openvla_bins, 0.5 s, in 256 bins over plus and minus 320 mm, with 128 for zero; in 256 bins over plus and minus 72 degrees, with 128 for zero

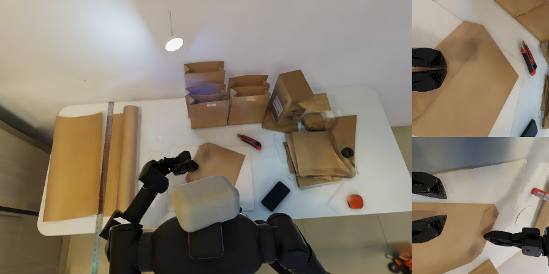R 61 324 1260, -47 -28 83, 31 -94 -14, 31. L -50 161 1338, 64 9 76, 32 87 -38, 0. Camera 1317, -2 -39 -92

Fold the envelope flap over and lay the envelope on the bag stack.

128 129 131 128 128 128 82 128 129 131 128 128 128 0
